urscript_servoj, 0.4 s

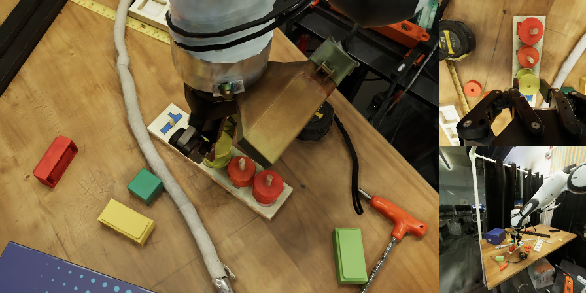R joints 8 15 -5 -122 0 138 91, 574 31 61, 0 0 -100, 100 5 0, 35. Camera 763 201 546, -34 -30 -89, -66 75 0
servoj([0.1402, 0.2629, -0.0832, -2.1258, -0.0008, 2.4018, 1.5810])
rq_move(144)

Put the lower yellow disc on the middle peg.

servoj([0.1402, 0.2690, -0.0806, -2.1286, -0.0008, 2.4101, 1.5821])
rq_move(178)
